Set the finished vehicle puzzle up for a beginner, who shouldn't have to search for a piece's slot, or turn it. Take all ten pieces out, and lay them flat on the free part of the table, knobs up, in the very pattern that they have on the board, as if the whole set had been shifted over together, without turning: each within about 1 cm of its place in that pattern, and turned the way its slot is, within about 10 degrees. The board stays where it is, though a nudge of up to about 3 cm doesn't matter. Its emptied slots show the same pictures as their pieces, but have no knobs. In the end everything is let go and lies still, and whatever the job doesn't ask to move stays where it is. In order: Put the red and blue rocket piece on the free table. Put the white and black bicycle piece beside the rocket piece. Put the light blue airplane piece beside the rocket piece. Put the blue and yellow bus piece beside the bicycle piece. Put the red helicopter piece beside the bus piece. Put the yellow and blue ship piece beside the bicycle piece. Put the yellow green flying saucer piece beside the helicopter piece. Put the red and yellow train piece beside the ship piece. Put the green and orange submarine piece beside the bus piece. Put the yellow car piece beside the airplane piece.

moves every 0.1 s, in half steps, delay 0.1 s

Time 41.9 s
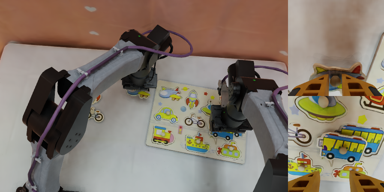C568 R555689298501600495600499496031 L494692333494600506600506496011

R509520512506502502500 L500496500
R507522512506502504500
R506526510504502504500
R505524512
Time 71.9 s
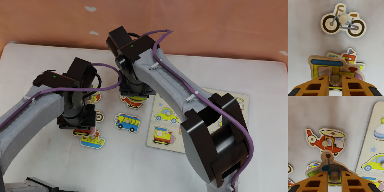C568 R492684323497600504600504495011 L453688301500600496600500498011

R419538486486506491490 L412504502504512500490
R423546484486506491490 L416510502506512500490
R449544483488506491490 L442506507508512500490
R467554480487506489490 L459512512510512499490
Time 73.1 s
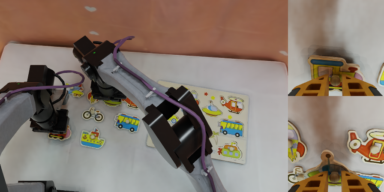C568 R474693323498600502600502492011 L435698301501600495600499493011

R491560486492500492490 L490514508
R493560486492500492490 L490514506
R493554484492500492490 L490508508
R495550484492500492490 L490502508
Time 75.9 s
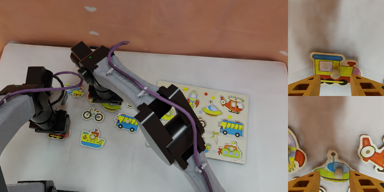C568 R471698323499600500600501492030 L433697302500600499600500493031

R582440458494500494500 L552442501
R598438455 L572460496492498498500
R604444463 L580474498492496498500
R603454471 L582480502494492500500
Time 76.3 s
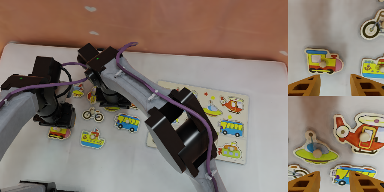C568 R480694317502600497600497491030 L441689304500600501599500490031

R595466475504498504500 L583488508494490500500
R587472478506496506500 L583496508492490500500
R585474478508494508500 L583500510492490500500
R585474480508494508500 L585500510494490500500
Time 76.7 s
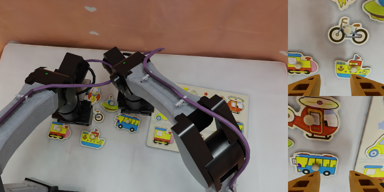C568 R496692311504600494599496490030 L454687305500600500599500489031

R585474480508494508500 L587498510494490500500
R585474480508494506500 L587498510496490500500
R585478476508494506500 L587500510496490500500
R585480472508494506500 L584502508494490500500
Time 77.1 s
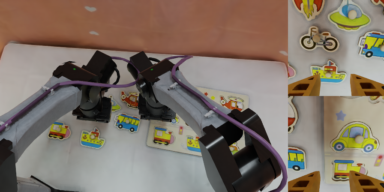C568 R509690306502600495599497490030 L467687307500600500599500489031

R587482472506494504500 L586502508494492502500
R587482472506494504500 L586502508494492502500
R587484472506494504500 L586502506494492502500
R587486470506492504500 L584504504494492502500
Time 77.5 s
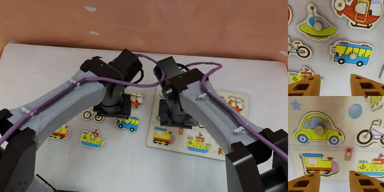C568 R523689301502600496599498489030 L480686310501600501600499490031

R586486468506492502500 L584506502494492504500
R584488468506490502500 L584508500492494504500
R584490466506490502500 L584508500492494504500
R586492464504490502500 L582510500492494504500
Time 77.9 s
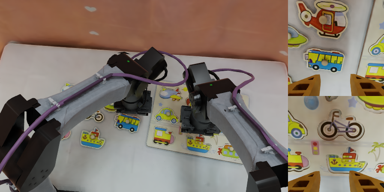C568 R537689297501600497599499488030 L494686312502600501600498491031

R586494462504490502500 L582514498492494504500
R584496460504488500500 L582518496492496506500
R582502458504488500500 L582526494492496506500
R576508460502486500500 L576530492492496506500
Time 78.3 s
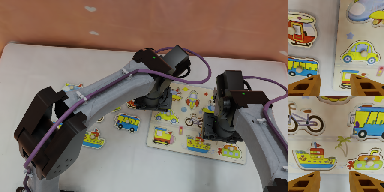C568 R551689292500600497599500487030 L507686315502600501600498492031

R555506471502486500500 L552530489492496506500
R539516480504486500500 L535538488492496506500
R531522484506488500500 L527542489492496506500
R531528482506492500500 L530546490492496506500
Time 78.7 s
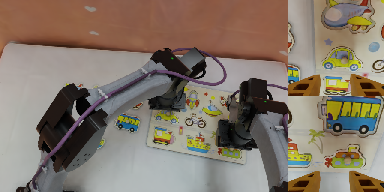C568 R559691288499600496599500489030 L514689315502600501600498492031

R527524487506492500500 L532544490494498504500
R518522495506492498500 L527542489
R512520497504494498500 L524536491
R508522496504494498500 L522536493
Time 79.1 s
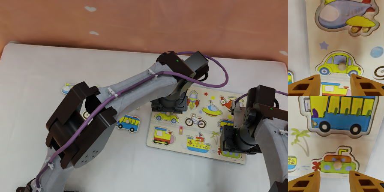C568 R563695286500600498600500491030 L516693315500600499600500493031

R506520494 L520538493
R506520492 L518542491
R506520494 L513548487
R506520494 L511548485494500504500
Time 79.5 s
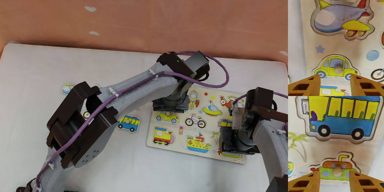C568 R563698287500600499600500492030 L517694316501600500600499493031

R506514492 L509544486494500504500
R506508492 L511540485494500504500
R506504492 L511536483494500504500
R503504490 L509536484494500504500
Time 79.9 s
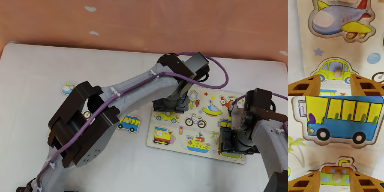C568 R563699287500600499600500492030 L517695316501600500600499493031

R503504488 L509536484494500504500
R503502490 L507530486494500504500
R502500496 L505518490
L504504496
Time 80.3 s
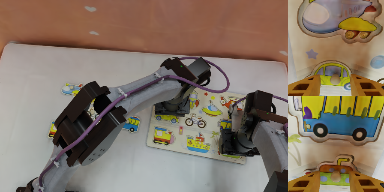C568 R563700285500600498600500492030 L518700314499600498600501493031

hold
R500496502 L502496500
R500496502 L502496500
L502496502
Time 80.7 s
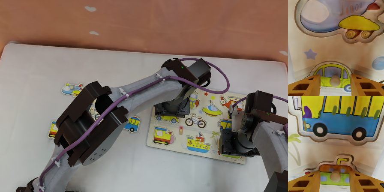C568 R563700285500600499600500493030 L518700314498600498600501493031

hold
L502496502
hold
L502496502
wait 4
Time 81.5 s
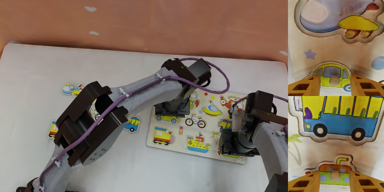C568 R564700286500600499600500493030 L518700314499600498600501494031

hold
hold
hold
R500500500498500500469 L498500498500500500469
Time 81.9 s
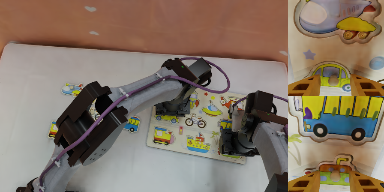C568 R564700286500600499600500493030 L519700314499600498600501494031

R500500500498500500469 L498500498500500500469
R500500500498500500489 L498500498500500500489
R500500500500500502490 L498500498500500500490
R500500500500500502490 L498500498500500500490
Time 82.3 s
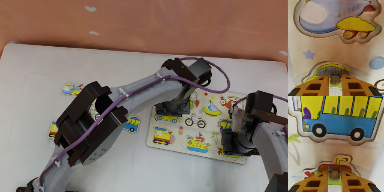C568 R564700286500600499600500493011 L519700314499600498600501494011

L498500498500500500490
R500470500 L498472500
R500442500 L498444498
R482424501 L476428501
R462418502 L456418502
R434440493494502500490 L428428502
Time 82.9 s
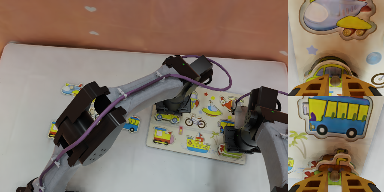C568 R563693287501600502600499493011 L518696314498600498600501493011

R417460486490504503490 L406438505
R411474486490508503490 L394458507
R413478490494512500490 L396472507
R414480498498514500490 L402480507
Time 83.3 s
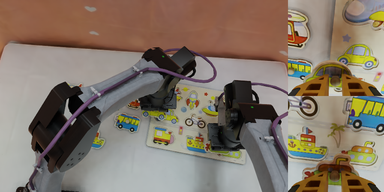C568 R550688287500600499600500498011 L506689314499600496600501496011

R414482502500516500490 L408482511504506498490
R414486504500516500490 L413480514508506496490
R412490504498516500490 L415480518510506494490
R412494504496516500490 L415482518510506494490
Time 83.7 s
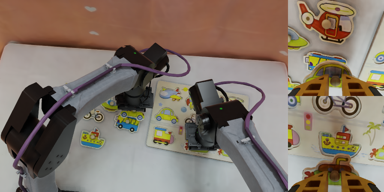C568 R535686287500600501600500499011 L490689314497600494600503496011

R412496504496516500490 L413484518510508494490
R410494509498514500490 L413486518510508494490
R408494509500514500490 L413486516510508495490
R406494511500512500490 L415486516510508495490
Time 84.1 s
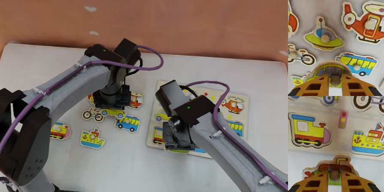C568 R521686287501600499600499498011 L475688315498600494600502497011

R406496511500512502490 L415486516510508495490
R407498513500512502490 L411488515508508498490
R404500511500512502490 L411490515508510498490
R402502511500510502490 L411494513508510498490
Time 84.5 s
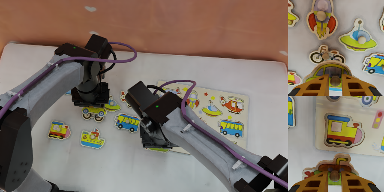C568 R507686288501600498600499496011 L461688316499600494600501498011

R400506509500510502490 L410498511508510498490
R404516507500508502490 L412506510510510499490
R410524507500508502490 L419512512510510499490
R434520505500508502490 L444508511510512499490
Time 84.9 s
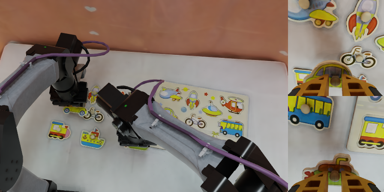C568 R493687289502600499600498495011 L447690317500600493600500498011

R448528507500508502490 L461516514510510499490
R458534506502506502490 L471524512510510499490
R458538506 L470532510508508502490
R460538506 L470532510508504502490
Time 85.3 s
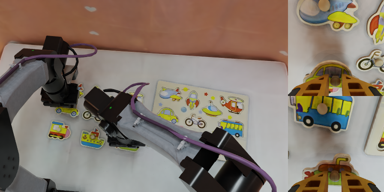C568 R487692289502600498600498493011 L441693317500600495600499495011

R468532508 L479530511506504502490
R474528507 L486530509504504502490
R480526505 L490528506
R484526503 L490526503
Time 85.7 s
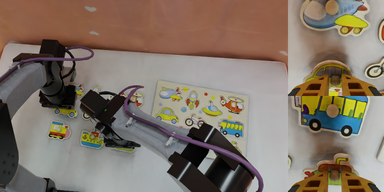C568 R484696290501600499600499493011 L439696318501600496600499494011

R490530499 L490524503
R492534496 L490526503
R496536494 L490524503
R498532492 L490520501
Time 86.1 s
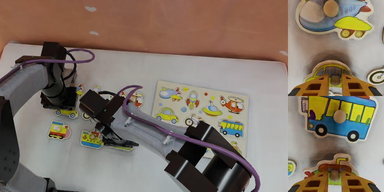C568 R483697291500600500600500493011 L439699318501600497600499494011

R499526490 L490514501
R498520492 L490510501
R499520490 L490508501
R499520490 L490508499
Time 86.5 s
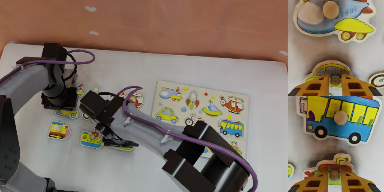C568 R483698291499600500600501493011 L439700319501600497600499494011

R499520490 L490508499
R500518492 L492506500
R500512496 L496502502
R500504498 L498500502
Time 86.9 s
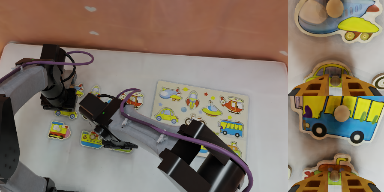C568 R483700290501600499600499493011 L438701318501600497600499493011

hold
hold
R500500500500500500521 L498500500500500500522
R502498500500500500521 L498500500500500500522
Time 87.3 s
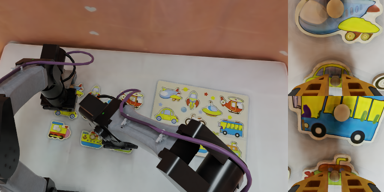C568 R483701290501600499600499492012 L438701318500600497600499493012

R502470500500500500516 L498472500500500500517
R502440500 L500444500
R502426502508500500500 L500430500510500499500
R500412506518500501500 L500422502520500499500
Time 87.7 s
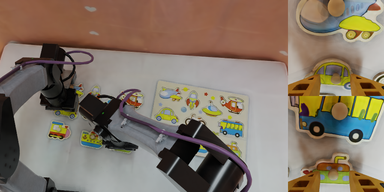C568 R483700290502600498600498492030 L438700318500600497600500493031

R503408512532500500500 L498420500532500498500
R507408518540500498500 L496428492536500496500
R513414525546502498500 L493440488538498496500
R522422531548504496500 L494442496544498496500
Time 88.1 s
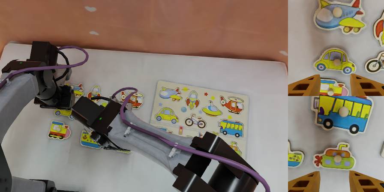C568 R481691290501599511600500494030 L437690318501599511600500493031

R530428535546504494500 L496440506544500496500
R530434539542504494500 L494438508542502494500
R526434543532504496500 L492440508532502494500
R524434543522504499500 L492442504522502495500
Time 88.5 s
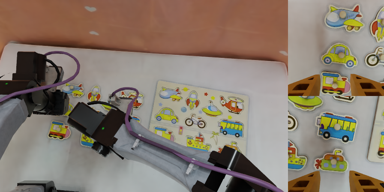C568 R484684293503596528600498493030 L435683316500596528600501494031

R524432543516502501500 L496444500514504495500
R524424545512500501500 L498442494508504496500
R520428539512500501500 L504446496508504494500
R515438529510500501500 L508452502510504494500
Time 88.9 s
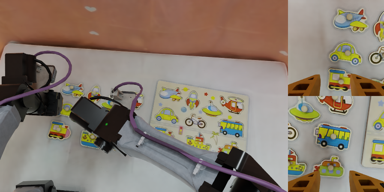C568 R485680297504595532600498492030 L432678315499595531600503495031

R515450517508498500500 L512464501508504494500
R515456515508498500500 L512468503508504494500
R513456515508500502500 L512466507510504494500
R511456517510500501500 L512466509510502494500
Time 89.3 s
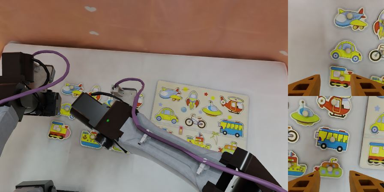C568 R486678298505595532600498492030 L432677314499595531600503494031

R509460516508500504500 L510470507510502494500
R506474510506500502500 L508482504506502496500
R504490504 L506494500
hold
